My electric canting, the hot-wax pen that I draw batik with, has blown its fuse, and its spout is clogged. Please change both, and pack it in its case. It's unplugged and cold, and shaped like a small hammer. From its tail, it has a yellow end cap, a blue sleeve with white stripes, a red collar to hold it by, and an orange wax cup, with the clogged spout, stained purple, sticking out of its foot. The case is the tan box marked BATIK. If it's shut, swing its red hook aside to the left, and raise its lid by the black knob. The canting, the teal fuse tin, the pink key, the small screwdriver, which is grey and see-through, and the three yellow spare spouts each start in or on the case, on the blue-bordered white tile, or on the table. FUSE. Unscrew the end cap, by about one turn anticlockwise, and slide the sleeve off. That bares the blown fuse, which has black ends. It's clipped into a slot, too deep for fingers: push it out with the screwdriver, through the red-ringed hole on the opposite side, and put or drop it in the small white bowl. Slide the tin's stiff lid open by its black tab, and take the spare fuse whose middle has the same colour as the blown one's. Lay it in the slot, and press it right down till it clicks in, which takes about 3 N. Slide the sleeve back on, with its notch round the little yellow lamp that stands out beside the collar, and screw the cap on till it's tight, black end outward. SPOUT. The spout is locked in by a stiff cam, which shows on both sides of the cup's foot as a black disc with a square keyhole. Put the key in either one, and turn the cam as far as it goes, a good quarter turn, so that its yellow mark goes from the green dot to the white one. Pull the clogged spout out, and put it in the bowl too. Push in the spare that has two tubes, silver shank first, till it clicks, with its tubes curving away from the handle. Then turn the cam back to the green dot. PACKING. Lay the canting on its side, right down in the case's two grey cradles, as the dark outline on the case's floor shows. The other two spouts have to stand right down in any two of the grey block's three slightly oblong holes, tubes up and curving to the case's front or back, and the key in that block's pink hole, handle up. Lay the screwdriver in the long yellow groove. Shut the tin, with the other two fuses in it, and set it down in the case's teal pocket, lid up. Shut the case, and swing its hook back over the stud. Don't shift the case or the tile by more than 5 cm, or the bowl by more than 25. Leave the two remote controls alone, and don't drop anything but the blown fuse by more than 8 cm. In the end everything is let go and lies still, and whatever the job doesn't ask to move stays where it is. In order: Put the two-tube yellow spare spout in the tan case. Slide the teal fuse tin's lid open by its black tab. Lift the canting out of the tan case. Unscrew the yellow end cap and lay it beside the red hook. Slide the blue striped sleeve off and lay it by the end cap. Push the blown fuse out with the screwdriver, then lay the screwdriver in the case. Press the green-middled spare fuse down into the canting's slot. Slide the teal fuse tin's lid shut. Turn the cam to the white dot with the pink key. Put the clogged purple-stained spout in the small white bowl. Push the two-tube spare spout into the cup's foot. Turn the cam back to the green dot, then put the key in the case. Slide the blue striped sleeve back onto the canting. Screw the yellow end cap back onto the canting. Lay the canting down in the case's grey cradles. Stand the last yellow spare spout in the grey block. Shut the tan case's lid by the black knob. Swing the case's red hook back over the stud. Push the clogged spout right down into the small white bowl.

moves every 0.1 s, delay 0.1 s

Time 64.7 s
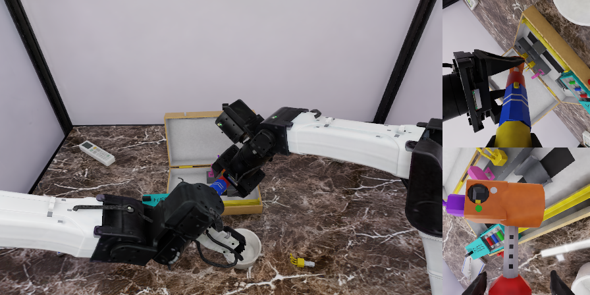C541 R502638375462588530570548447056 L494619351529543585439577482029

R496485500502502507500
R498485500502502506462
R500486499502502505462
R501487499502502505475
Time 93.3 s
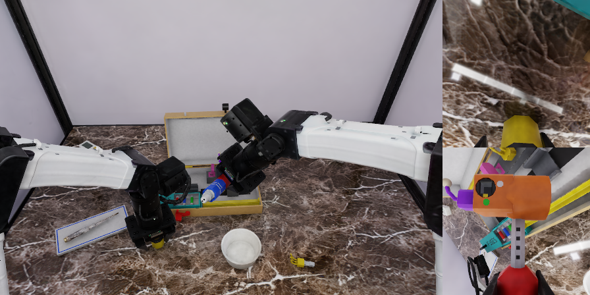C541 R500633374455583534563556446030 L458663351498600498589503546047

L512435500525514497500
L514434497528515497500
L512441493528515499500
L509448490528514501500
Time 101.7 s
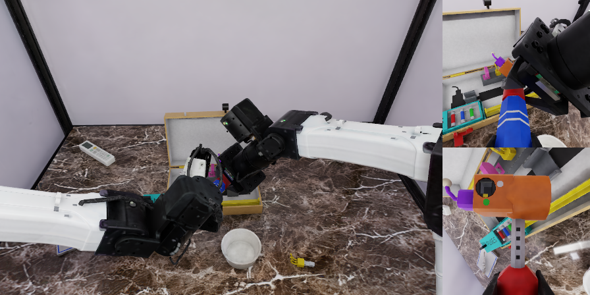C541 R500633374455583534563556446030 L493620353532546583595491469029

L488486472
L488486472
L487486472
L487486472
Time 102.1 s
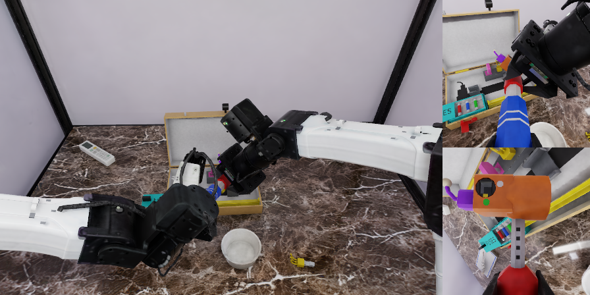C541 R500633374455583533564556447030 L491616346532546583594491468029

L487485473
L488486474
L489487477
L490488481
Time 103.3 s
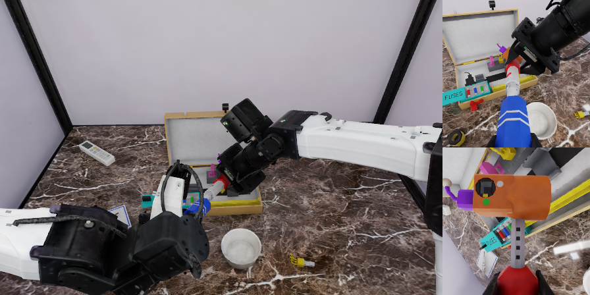C541 R500633374455582534563556446030 L486612333532547582594492468030

L496487496502499497500
L497486497502499497500
L498485497502499497500
L498486498503499497500
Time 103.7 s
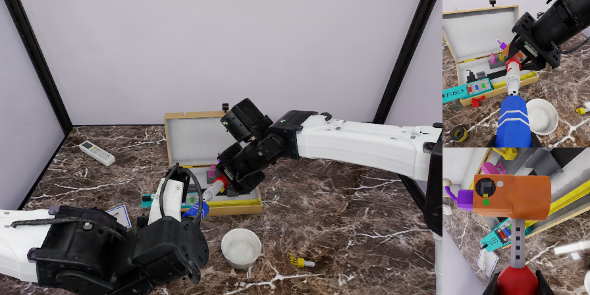C541 R500633374455582534563557447030 L486612333531548582594492468030

L498487498503499497500
L497492500502499498500
L498496501
hold
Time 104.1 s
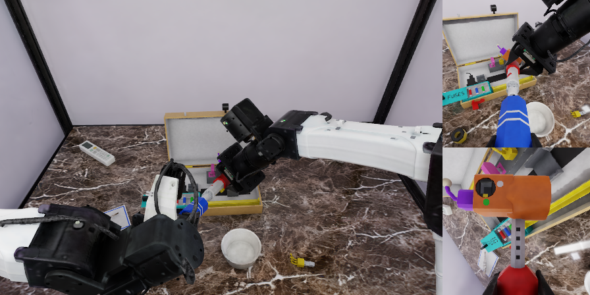C541 R500633374455582534563557447030 L485609332532545583594490469030

hold
hold
hold
hold
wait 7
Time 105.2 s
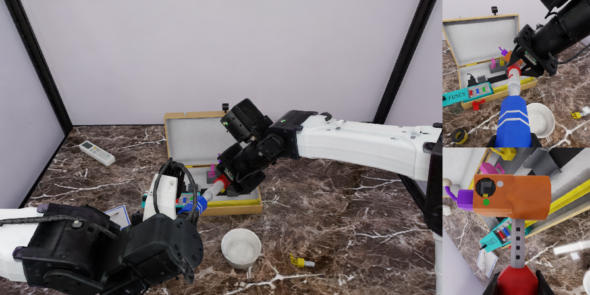C541 R500633374455583534563556446030 L485608332532545583594490469030

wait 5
L496500492497502502500
L491498485494503504500
L477505487487504507500
L466513490482505509500
L467514495484504508500
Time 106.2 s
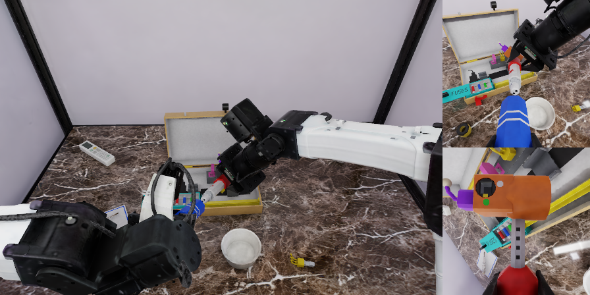C541 R500633374455583534563556446030 L482608329532553579594493466030

L464521500481504510500
L463531503479505512500
L470531502482505512500
L468535501481507513500
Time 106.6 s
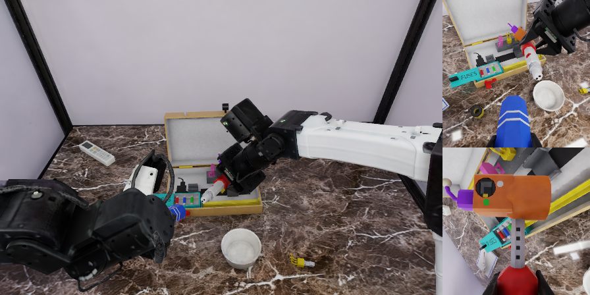C541 R500633374455583534563556446030 L472611333529566569594492468030

L468537500479510514500
L473533500483509512500
L471535501481509513500
L472536498479512513500
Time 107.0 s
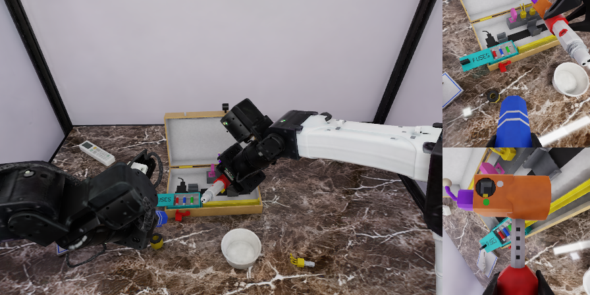C541 R500633374455583534563556446030 L464617335524578557594496466030

L477532497482510511500
L473536499480510511500
L474538497478512511500
L479534496481511510500
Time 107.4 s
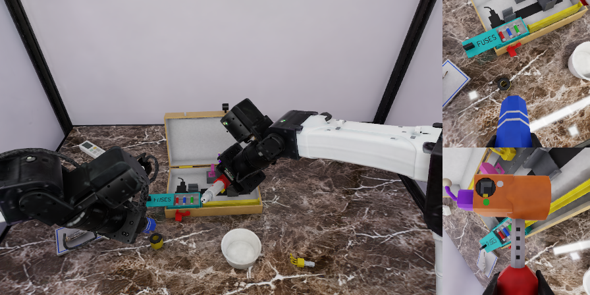C541 R500633374455583534563556446030 L457624339519588543593498463030

L476538499479511511500
L478542496477513512500
L481536495480511509500
L479539496479510510500
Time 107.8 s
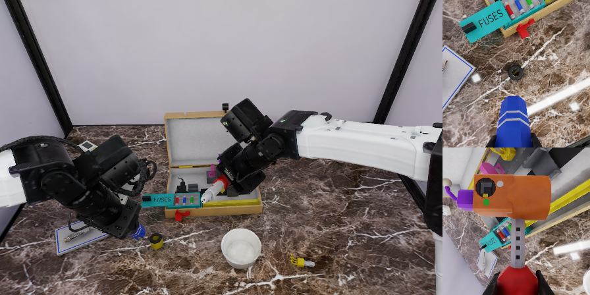C541 R500633374455583534563556446030 L450633343510596527592502460029

L482537493479511509500
L483535493480509508500
L486534493482508507500
L492528490485508504500
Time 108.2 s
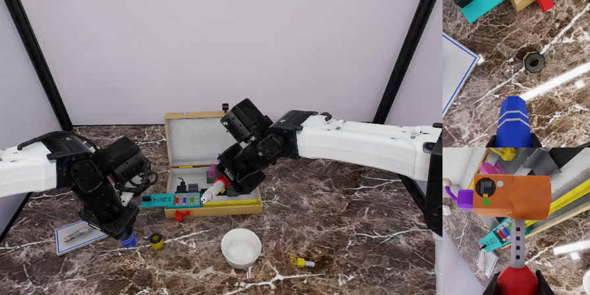C541 R500633374455583534563556446030 L445642345502599512589504455029

L494525490487507503500
L495522490489505502500
L496520490491504501500
L497518490493503500500
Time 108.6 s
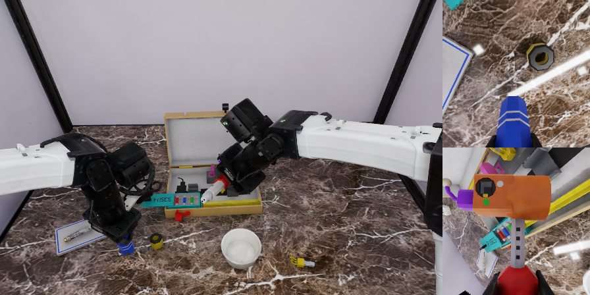C541 R500633374455583534563556446030 L445647345499600505587504451030

L497519490494502499500
L497520491495502499500
L498520492495501499500
L498519493495501499500
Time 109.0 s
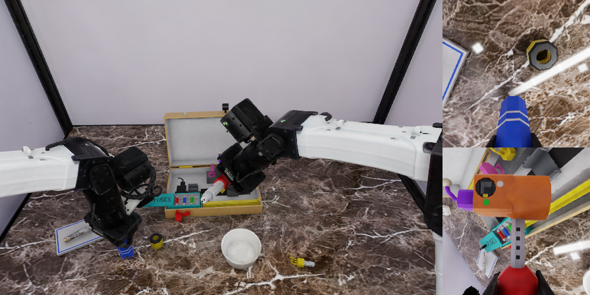C541 R500633374455583534563556446030 L444650344498600504587503450030

L499517493495501499500
L498514492495501498500
L498511492496501498500
L497510491495501499500
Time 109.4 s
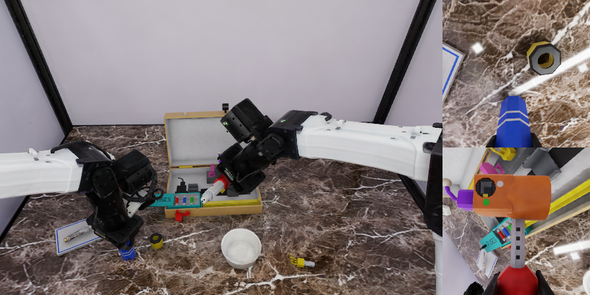C541 R500633374455583534563556446030 L444652345499600504587503450030

L497509491495502499500
L497508491495502499500
L498507492496501499500
L499504495
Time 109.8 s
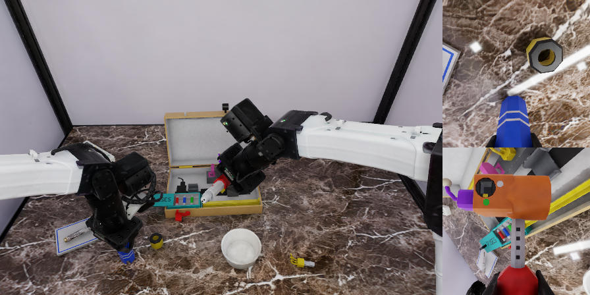C541 R500633374455583534563556446030 L444653343499600501586501450030

L500502497
hold
hold
hold
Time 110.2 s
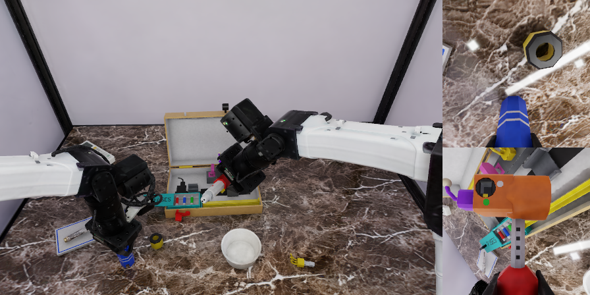C541 R500633374455583534563556446030 L444654342500600500586500449030

hold
hold
L500499501500500500518
L500500500500500500518
L500499501500500500514
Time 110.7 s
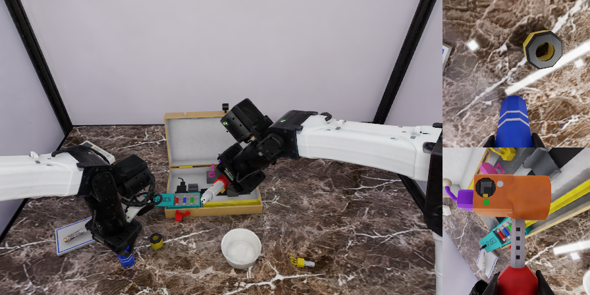C541 R500633374455583534563556446030 L444654342500600500586500449046

hold
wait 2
R500502495505496502490 L500489500
R500504490511492505490 L500478500
R502505487517490507490 L490469504503504498500
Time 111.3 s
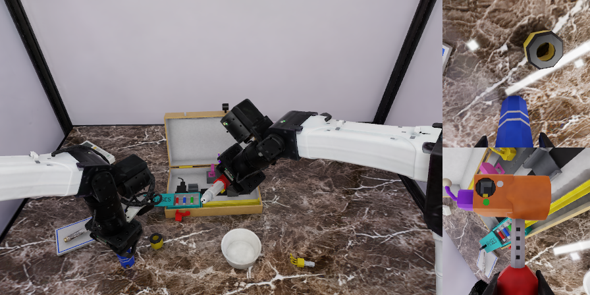C541 R501636373455583534564556448030 L444653342500600499586500449047

R501496488521488511490 L482463510506507496500
R494480495525488515490 L468470513508510494496
R488474498526488517490 L461479515508513494500
R486474498523489515490 L465490512507514495500
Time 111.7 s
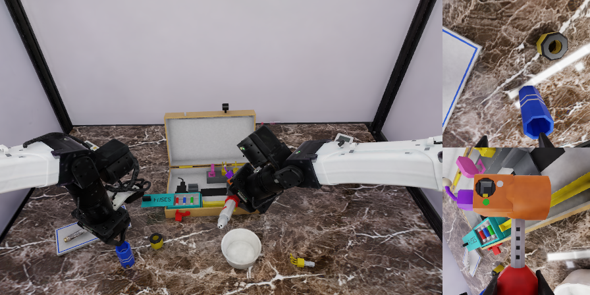C541 R506642369448576540565565461030 L436644347505600507584499446043

R487479496522489514490 L465501510506516495495
R488481493522489513490 L468505513507518494495
R490482492520489512490 L472504515508517493500
R491480493520489513490 L473505519510517493500
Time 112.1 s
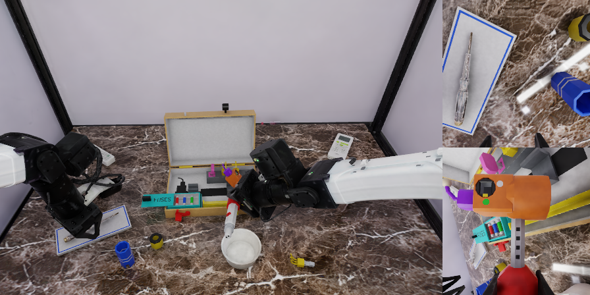C541 R507643367441566546564574476030 L422646350509599509579498439039

R490477495520489514490 L477506519510518492500
R491477494520489514490 L478508518510517492500
R491476495516491512490 L487505515508515494500
R490475496515492512490 L495507513508514494500
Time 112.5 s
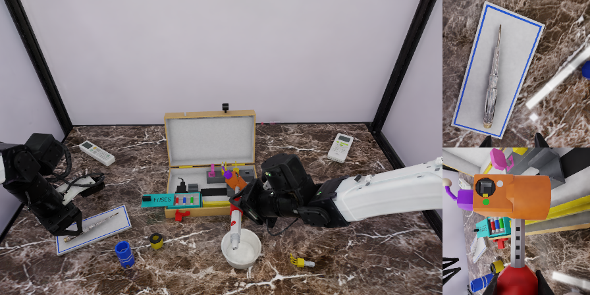C541 R508645366435557550561579490030 L412648354515598514573498432039

R490474496514492511490 L499509512507513495500
R492477494513492511490 L498512511506510495500
R494479493511493509490 L498512510505508496500
R494479494510493509490 L500509510504507496500
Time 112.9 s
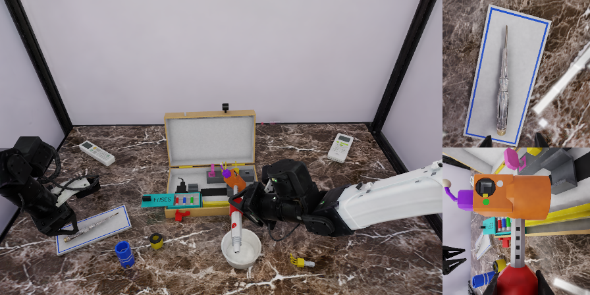C541 R507644366431551551558582498030 L410651356520597517566500425039

R493479494510493509490 L501508509504506496500
R493479494509493509490 L500508508504505496500
R494481493509494508490 L500508507503505496500
R494482493509494508490 L500508506503505496500
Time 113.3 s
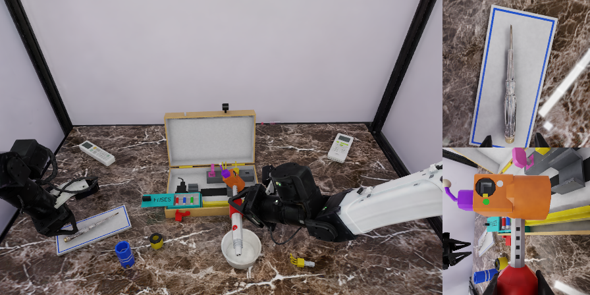C541 R507643365428546551556583503030 L409653358522596518563500423039

R495483494507495507490 L502506506503504496500
R495483495506495506490 L504503504502503497500
R494483495505495506490 L505501503502502497500
R494484494505495506490 L505501502501502497500
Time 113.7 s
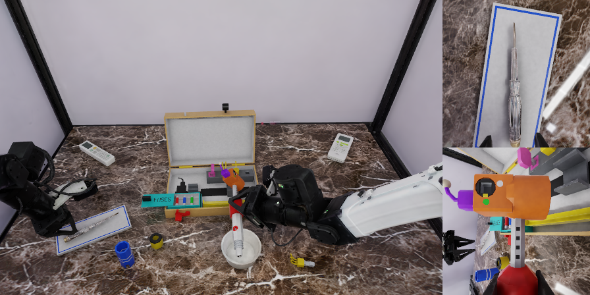C541 R507643365427545551555584506030 L408654359523595519562501421039

R494484495505496506490 L505501502501501497500
R495486495504496505490 L505501502
R497487497503498504490 L504501501
R498491499502499503490 L503501500
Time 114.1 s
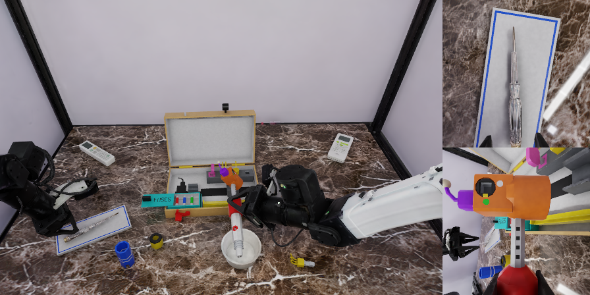C541 R506640364424540551551585510030 L409654360525595520561501421039

R499496499
hold
R501505500
R501505500
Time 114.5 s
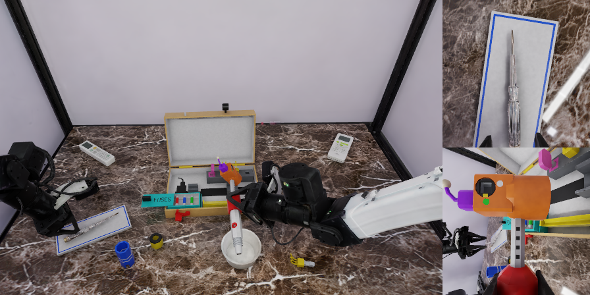C541 R505638364423538551549586511030 L409654360526594520561500421039

R501504500
R501504500
R501504500
R501504500
R501503500
R501503500
R501503500
R501503500
R500503500
R500503500
R500503500
R500503500
R500502500
R500502500 L502504501500502500500
L504508502500504500500
L505512503500504500500
L505513505501503500500
L505510506502503500500
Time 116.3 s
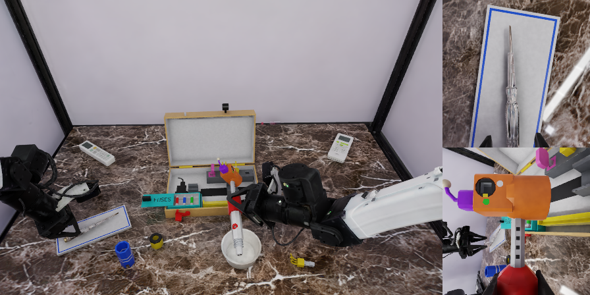C541 R505639364423538551550586511030 L409658359526595517560498420039

L505508507503502501500
L504507507503502501500
L504507507
L503508506
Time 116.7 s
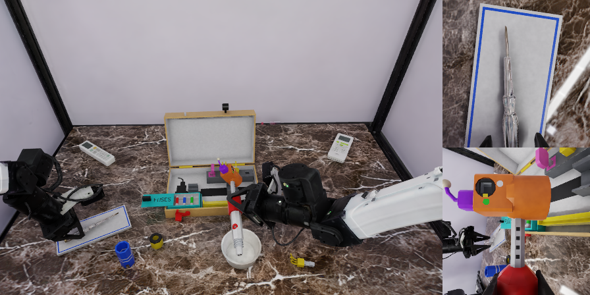C541 R506639364423538551550586511030 L411661360527595518559499419039

L502506506
L502504505
L501501504
L500500504
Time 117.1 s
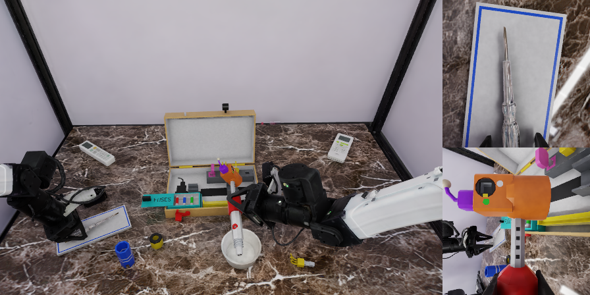C541 R506639364423538551550586511030 L411662361527595518558499419039

L500500502
L500500502
hold
L499500501500499500469
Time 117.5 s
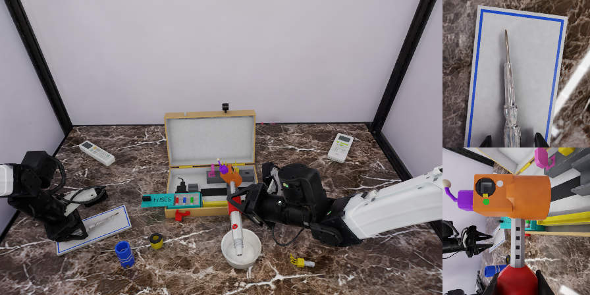C541 R506639364423538551550586510030 L412662361527594519558500418039

L499500501500499500469
L499500501500499500481
hold
hold
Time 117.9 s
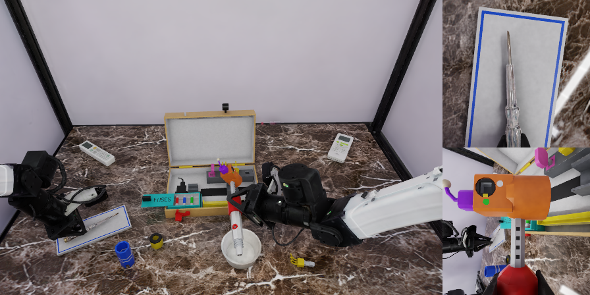C541 R506639364423538551550586510030 L412662361527594519558500419013

hold
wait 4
R500501500 L500490500501501501490
R500502500 L501480500501502502490
R500503500 L507471498505506507490
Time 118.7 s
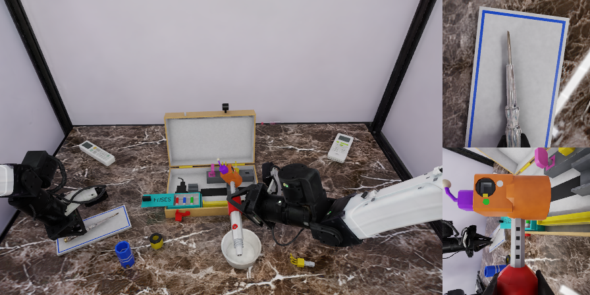C541 R506639364423539551550586510030 L411662361526595519559500419013

R500503500 L514461497510510512490
R500503500 L522458497514514515490
R500502500 L524460496515514517490
R500502500 L522466495514512518490
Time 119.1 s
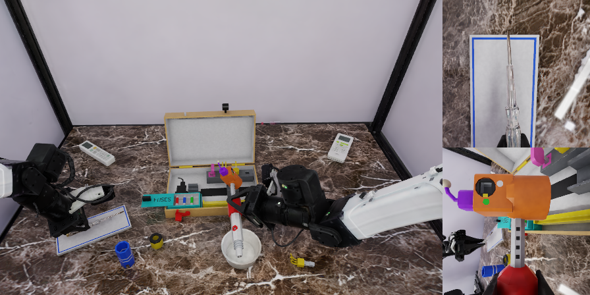C541 R505641364423540550551586510030 L419653359519595526545515412013

R500502500 L522469495514511518490
R500502500 L522469496515510518490
R500502500 L522468498517510518490
R501503499 L522468499518509518490
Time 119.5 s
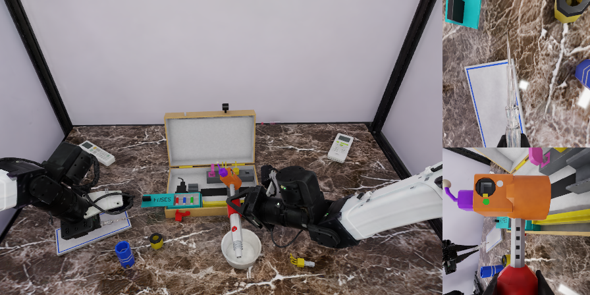C541 R505642364423540550551586510030 L429647355508593535526532409013

R501503499 L522468499518509518490
R501503499 L522467500519509518490
R502505499 L523467500519509517490
R502506498 L523469501519508518490
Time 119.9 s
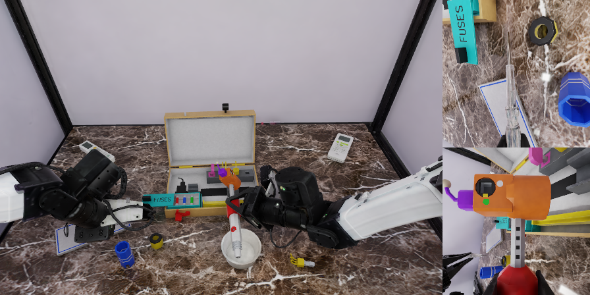C541 R505642364423539550550586510030 L440641352501588548505548412013

R503506498 L523471500519508518490
R503506497 L523471500519509518490
R503506498 L524470500519509518490
R503507497 L525469500520509518490
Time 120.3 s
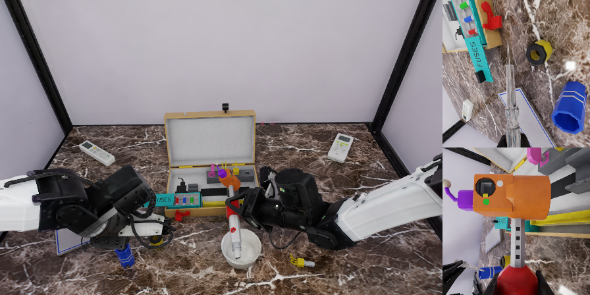C541 R505643365423539551550586510030 L450636349495580560483559421013

R503507498 L526469500520510518490
R503507497 L526470500520510518490
R503506497 L525469500520511518490
R503506497 L527469500521512518490
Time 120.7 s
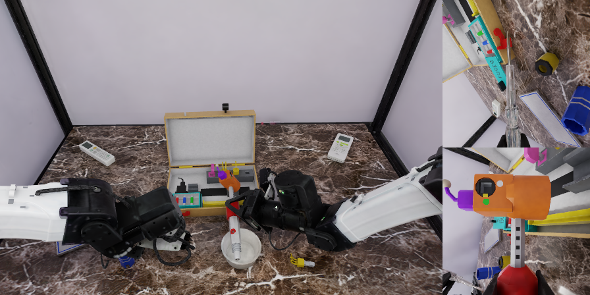C541 R505645365423539551550586510030 L460632346492569572464565433013

R503506498 L528469499521513519490
R503507498 L529469498521513520490
R503507497 L531469498521514520490
R503507497 L531470498521514520490
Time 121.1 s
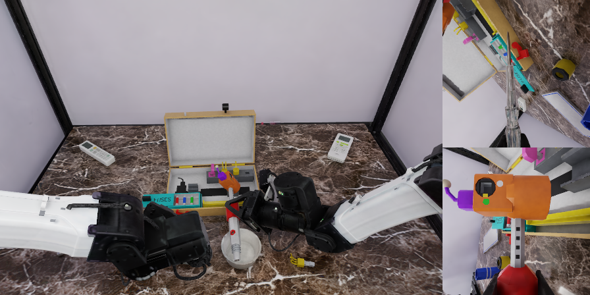C541 R504646365423539551550586510030 L471629344493556582446567450013

R504506497 L532470498521514520490
R503506497 L534471498521514520490
R504507497 L538471498521515519490
R503505497 L527474500517510513490
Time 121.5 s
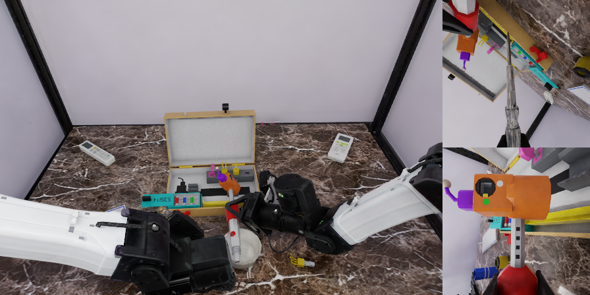C541 R505647365423539551550586510030 L481626341497543590427561468013

R504506497 L526476500516510512490
R503505497 L525478501516509511490
R503505498 L527480500516509511490
R503505497 L520484499513506508490
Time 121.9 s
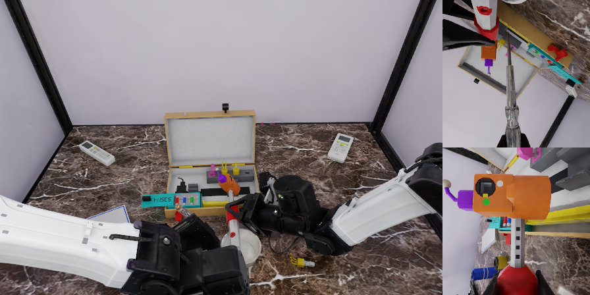C541 R505648365423539551550586510030 L488624341504534594419556483013

R504503497 L514490500511504507490
R504502497 L509494501509502506490
R504502497 L507497502508501506490
R503502497 L506499501508501505490
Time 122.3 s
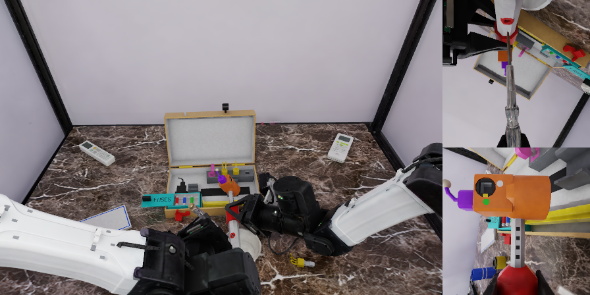C541 R505648364423539551550586510030 L493625341506530595416553489013

R503501498 L504500501508501505490
L504499501507501504490
L505498501507501504490
L504496500507500503490
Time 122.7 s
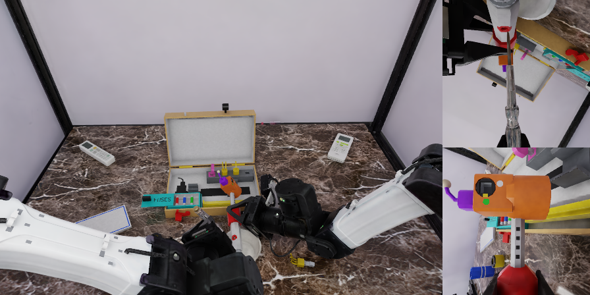C541 R505649364423539551550586510030 L495627341508528596415551492013

L501494500506499503490
L499493500506499503490
L498493500505499503490
L498493500505499502490
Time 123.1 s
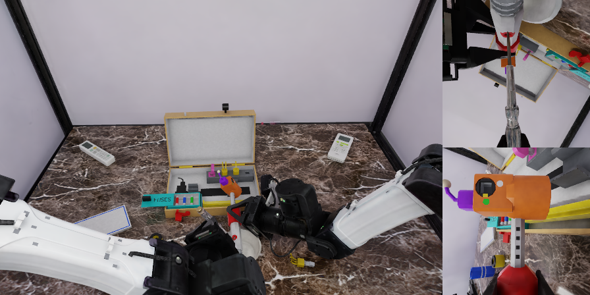C541 R505649364423539551550586510030 L496628341508527596414551493013

L497493500505499502490
L497494500504499502490
L498495499503499502490
L499496500
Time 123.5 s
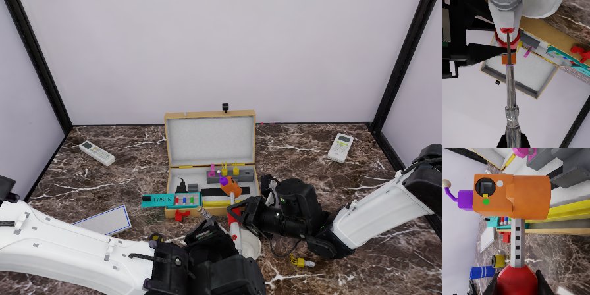C541 R505649364423539551550586510030 L495627341507524597413550494013

L499497500
hold
hold
hold
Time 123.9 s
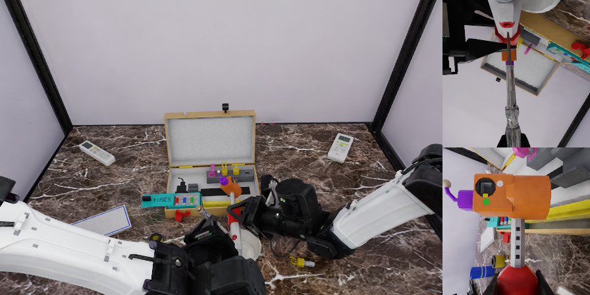C541 R505649364423539551550586510030 L495626341507523597413550494013

L500500503
L500501506499501499490
L500501506
L501502505
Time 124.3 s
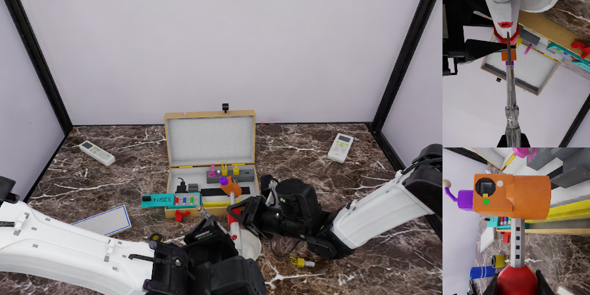C541 R505649364423539551550586510030 L495626341507522597412548495013

L501502504
L501501504498500497490
L500501504498500497490
L499502504498500498490
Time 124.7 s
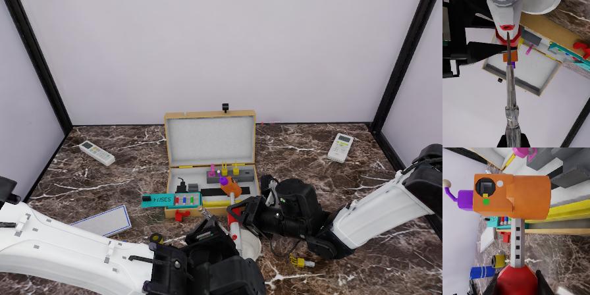C541 R505649364423539551550586510030 L495626341508522597412548496013

L499502504
L499502504498500498490
L499502504
L500502503
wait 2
